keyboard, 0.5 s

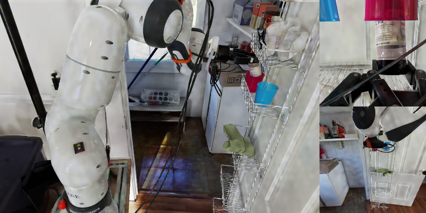R 410 276 822, 98 6 -20, 20 -2 98, 45. Camera 669, 0 54 84, 100 -1 0

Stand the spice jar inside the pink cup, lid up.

> d18 f19 s3 i2 j12 x41
